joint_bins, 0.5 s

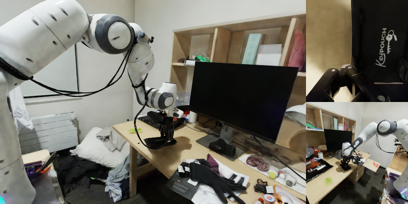R joints -4 49 10 -94 -12 143 31, 674 50 47, -1 0 -100, 31 95 0, 65. Camera 84 -502 504, 63 73 -27, 76 -64 6

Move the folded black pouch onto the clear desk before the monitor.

125 135 126 132 128 132 123 71
